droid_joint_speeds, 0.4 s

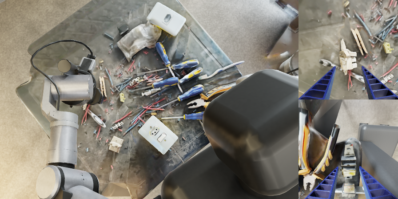R joints -11 -49 59 -125 -24 78 63, 120 -165 24, 0 0 -100, -100 -7 0, 49. L joints -48 35 -43 -67 53 72 107, 434 186 54, 11 -13 -99, -76 -65 0, 59. Camera 119 148 1276, 16 -10 -98, -55 -84 0

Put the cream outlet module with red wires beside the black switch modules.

[-0.09, -0.16, -0.20, -0.26, -0.29, 0.16, 0.04, 0.58, 0.00, 0.00, 0.00, 0.00, 0.00, 0.00, 0.00, 0.42]
